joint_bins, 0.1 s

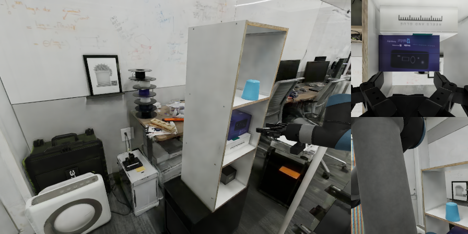R joints -240 -35 118 -52 29 -27, 529 -211 -126, 97 8 -25, -8 100 1, 85. Camera 171 509 217, 77 -49 -40, -52 -85 3

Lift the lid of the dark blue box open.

139 131 119 131 140 133 255
